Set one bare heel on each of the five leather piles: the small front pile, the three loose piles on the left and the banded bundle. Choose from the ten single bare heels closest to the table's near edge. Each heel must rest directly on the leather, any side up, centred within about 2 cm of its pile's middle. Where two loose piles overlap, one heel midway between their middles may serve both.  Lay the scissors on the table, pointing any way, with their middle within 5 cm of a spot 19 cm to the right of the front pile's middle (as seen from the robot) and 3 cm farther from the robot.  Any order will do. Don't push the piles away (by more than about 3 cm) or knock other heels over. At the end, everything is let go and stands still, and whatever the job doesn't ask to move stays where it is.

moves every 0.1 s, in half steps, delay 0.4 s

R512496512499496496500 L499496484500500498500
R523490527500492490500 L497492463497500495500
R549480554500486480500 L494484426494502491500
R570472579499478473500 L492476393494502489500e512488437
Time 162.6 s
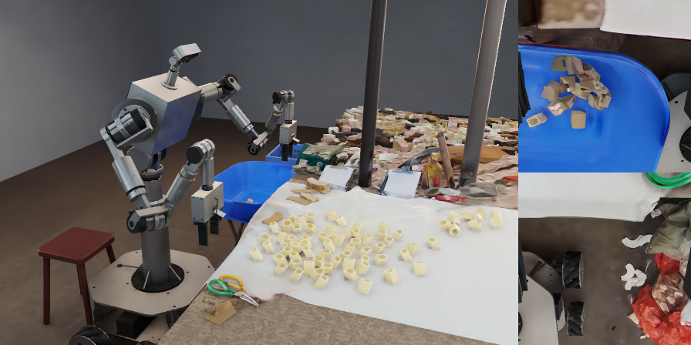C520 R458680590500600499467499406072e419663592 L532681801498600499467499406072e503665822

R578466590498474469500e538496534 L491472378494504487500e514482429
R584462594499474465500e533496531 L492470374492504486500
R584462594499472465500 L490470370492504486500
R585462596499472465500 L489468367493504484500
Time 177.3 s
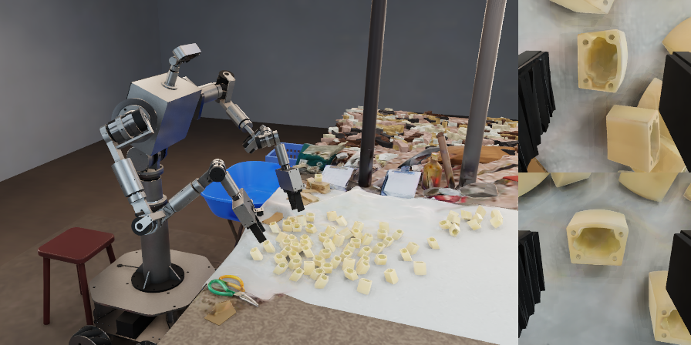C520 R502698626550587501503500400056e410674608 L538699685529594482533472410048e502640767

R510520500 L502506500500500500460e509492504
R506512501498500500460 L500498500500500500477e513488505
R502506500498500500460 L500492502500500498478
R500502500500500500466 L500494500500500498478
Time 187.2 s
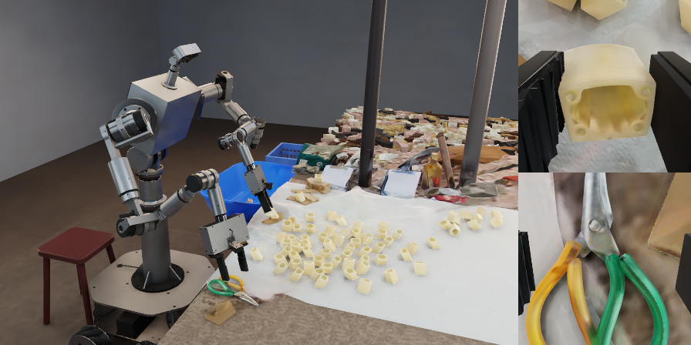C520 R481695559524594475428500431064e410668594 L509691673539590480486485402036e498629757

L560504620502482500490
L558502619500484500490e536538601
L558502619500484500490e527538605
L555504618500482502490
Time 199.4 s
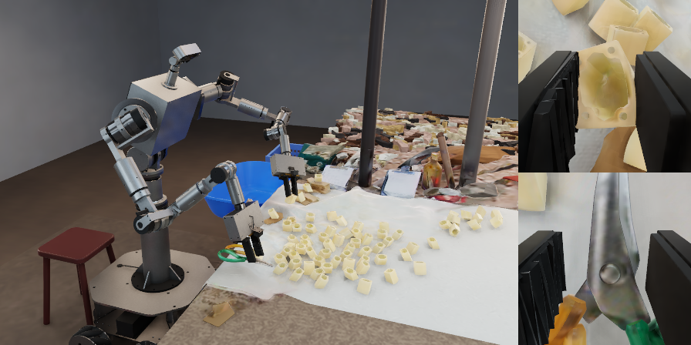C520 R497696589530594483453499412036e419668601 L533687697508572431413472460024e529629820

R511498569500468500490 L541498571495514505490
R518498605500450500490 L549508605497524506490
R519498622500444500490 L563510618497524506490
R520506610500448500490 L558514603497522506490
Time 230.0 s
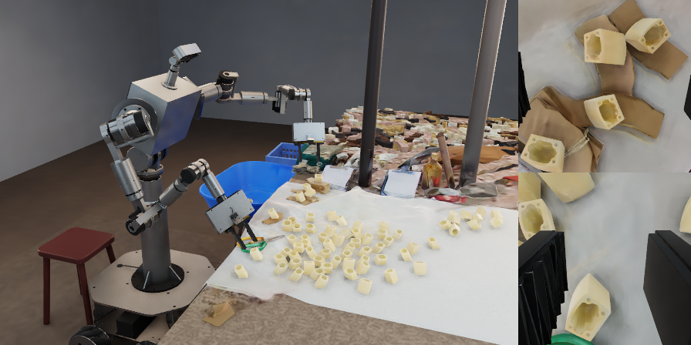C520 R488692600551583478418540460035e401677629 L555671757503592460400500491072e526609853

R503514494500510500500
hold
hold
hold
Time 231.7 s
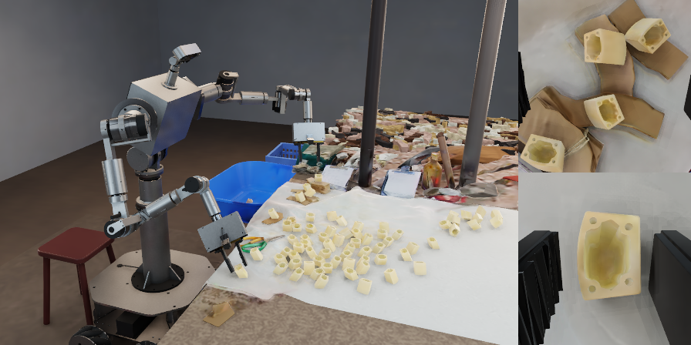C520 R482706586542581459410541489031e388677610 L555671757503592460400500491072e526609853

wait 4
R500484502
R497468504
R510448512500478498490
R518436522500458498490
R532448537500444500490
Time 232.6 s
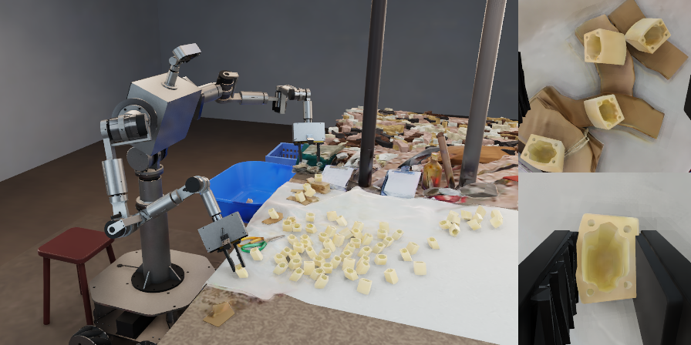C520 R482706587541581459409541489023e389677609 L555671757503592460400500491072e526609853

R549460550500432500490
R559480564500428500490
R568494572500428500490
R568500570500432500490
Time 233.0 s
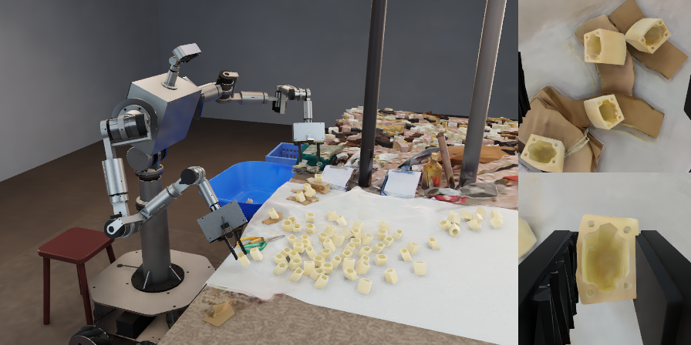C520 R485695591549581469414541469023e392675604 L555671757503592460400500491072e526609853

R566500570500432500490
R564504569502432500490
R564506567502432498490
R552516557500440500490
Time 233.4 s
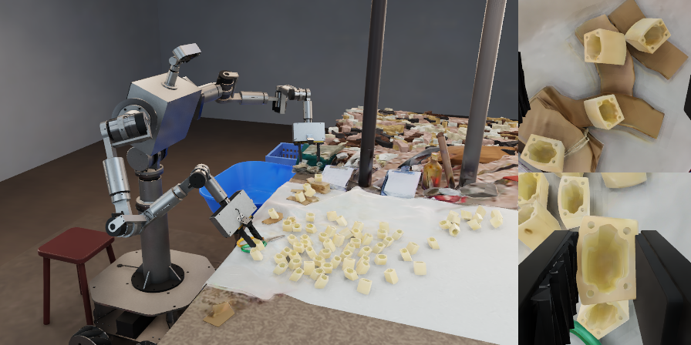C520 R498691605558581500443540428023e398671595 L555671757503592460400500491072e526609853

R542524547500450500490
R528522534502464500490
R517518520500478500490
R508508510500488500490
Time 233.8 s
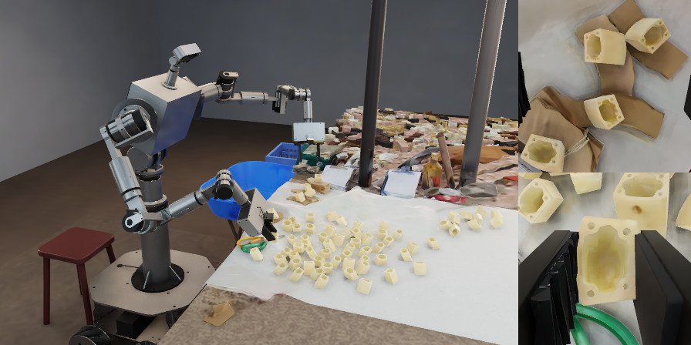C520 R512694620550581529487540409023e411667592 L555671757503592460400500491072e526609853

hold
hold
hold
hold
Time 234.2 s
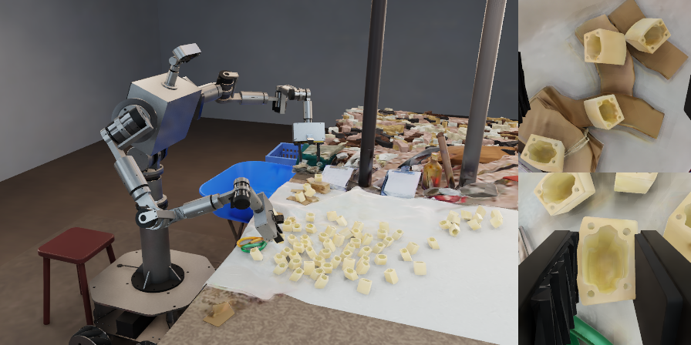C520 R517698626542582540509540409023e420664593 L555671757503592460400500491072e526609853

R505510507
R508518512
R509524516
R511526516500502498490
R510522514
R508520512
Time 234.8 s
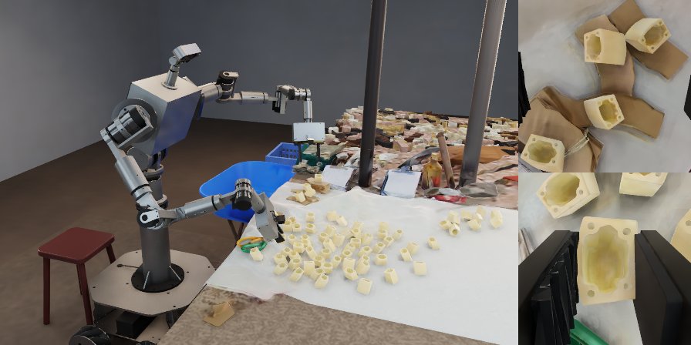C520 R518699627541581541510541409023e421664594 L555671757503592460400500491072e526609853

R506516509
R505512507
R504508503
R504506503
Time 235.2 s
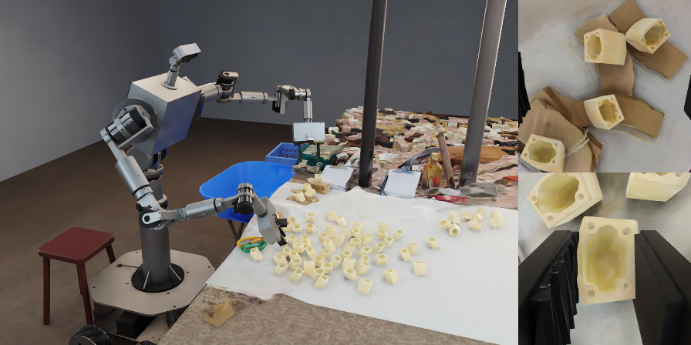C520 R520704630543581541510541409023e421665596 L555671757503592460400500491072e526609853

R502504502500500502514e504502513
R500502500498500500511e504502511
hold
hold
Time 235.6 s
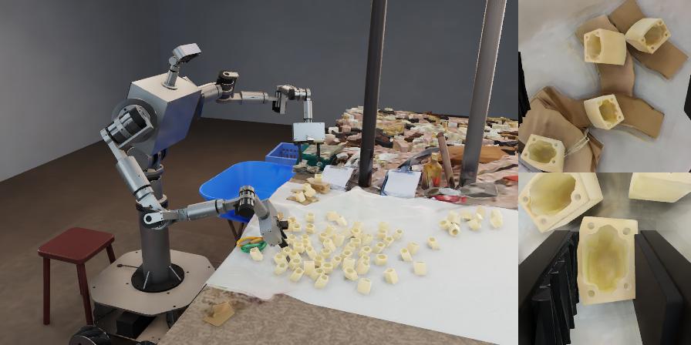C520 R521706631543581541510541409023e421666598 L555671757503592460400500491072e526609853

hold
hold
hold
hold
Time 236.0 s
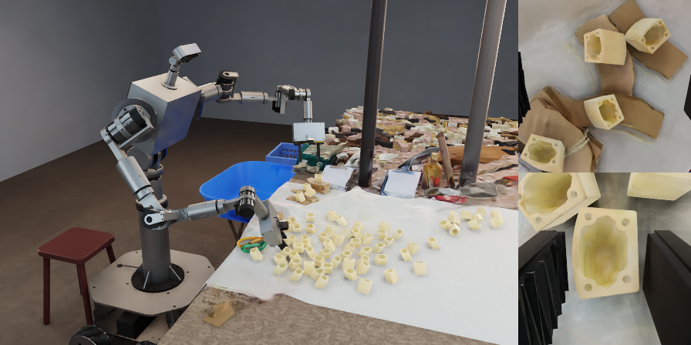C520 R521707631542581540510540409034e421666599 L555671757503592460400500491072e526609853

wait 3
R495488495
R488476489
R479458480
R475446473
R472418476492508500512
R468394486485518501512
R471386490482520501513
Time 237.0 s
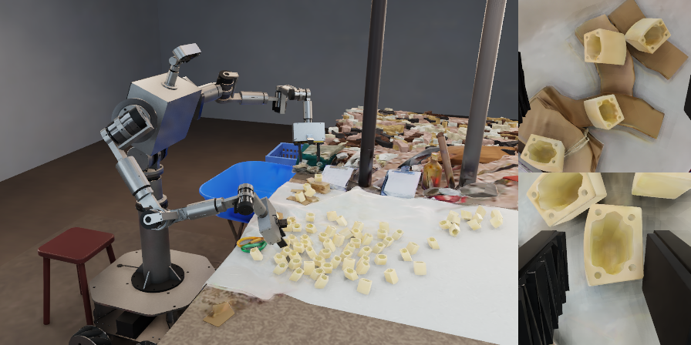C520 R519702630542581540510540409034e421665597 L555671757503592460400500491072e526609853

R473386495480520500510e557472511
R484414497486514497506e549478520
R494444501493508497500
R496476499
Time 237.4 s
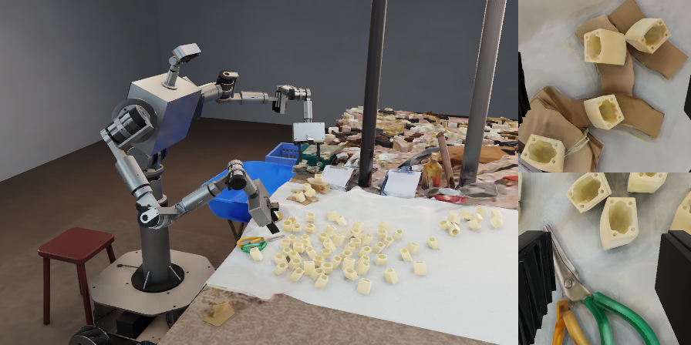C520 R512684627544584531501534406049e423663594 L555671757503592460400500491072e526609853

R500494500
hold
hold
hold
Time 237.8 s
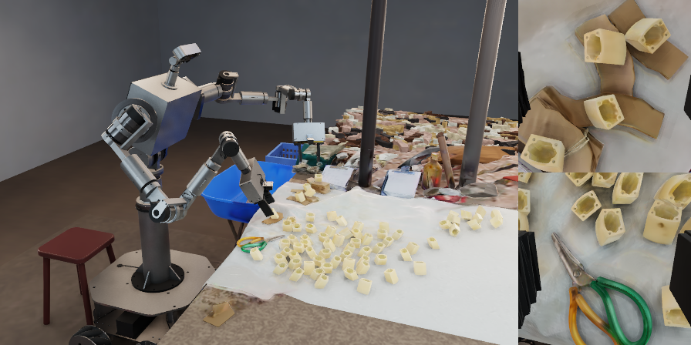C520 R509669625547586518492525403059e431658595 L555671757503592460400500491072e526609853

hold
hold
hold
hold
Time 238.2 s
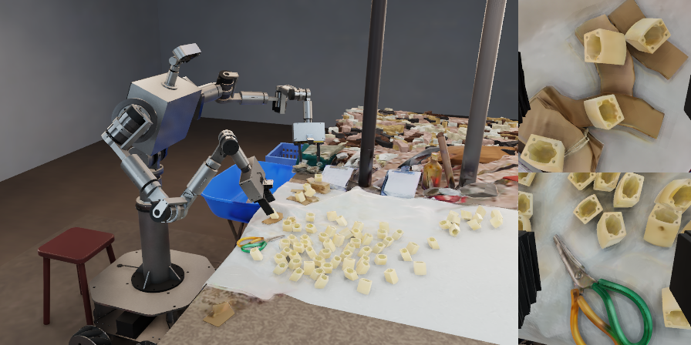C520 R509668625547586518492524403059e432658595 L555671757503592460400500491072e526609853

hold
hold
hold
hold
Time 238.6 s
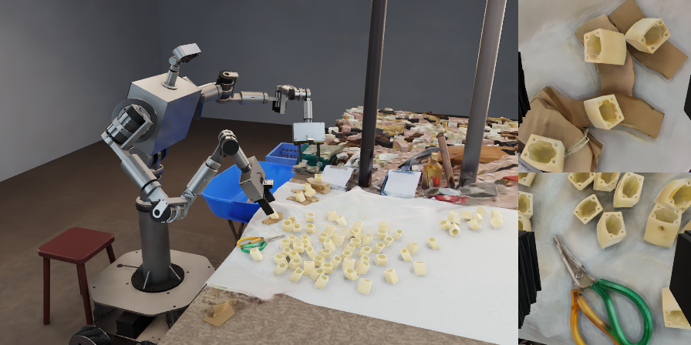C520 R509668625547586518492524403059e432658595 L555671757503592460400500491072e526609853

hold
hold
hold
hold
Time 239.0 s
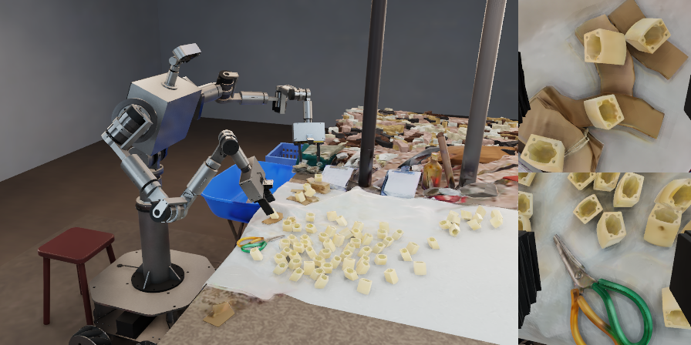C520 R509668625547586518492524403059e432658595 L555671757503592460400500491072e526609853

done
